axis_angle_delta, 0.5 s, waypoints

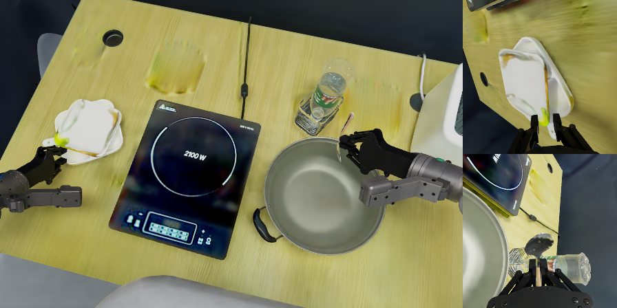R 457 -127 220, 38 79 -47, 58 19 79, 6. L 325 489 75, 71 -5 -70, -70 4 -71, 21. Camera 131 21 884, 34 9 -93, 25 -97 0

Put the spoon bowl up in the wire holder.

right position: 1.9 2.5 1.9; rotation: 0.71 0.27 -0.65 34.5; gripper: 0.0
left position: 0.0 0.0 0.0; gripper: 2.0
